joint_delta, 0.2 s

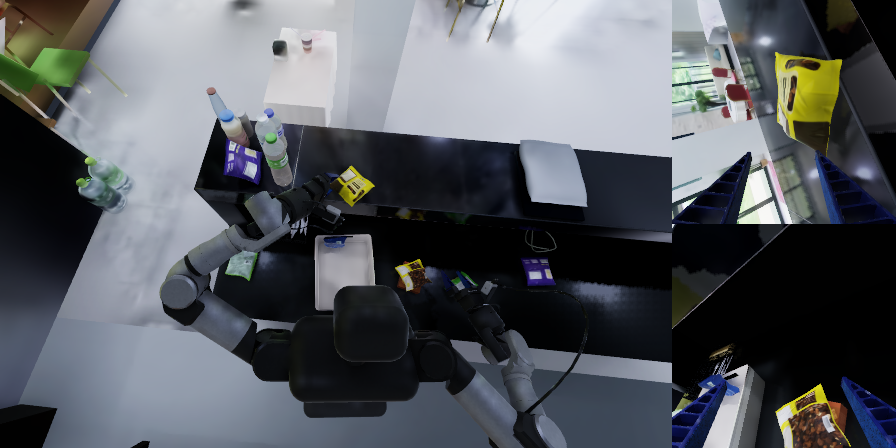R joints 71 -57 -33 -124 -4 -33 2, 254 -397 243, 92 30 -25, 10 -80 -59, 103. L joints -112 82 -74 -109 -82 -39 -21, 500 46 489, 59 -63 -50, -35 36 -87, 61. Camera 54 54 1281, 36 -2 -93, -1 -100 1

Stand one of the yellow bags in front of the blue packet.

R464456624493419561587500 L500500500500500500500501
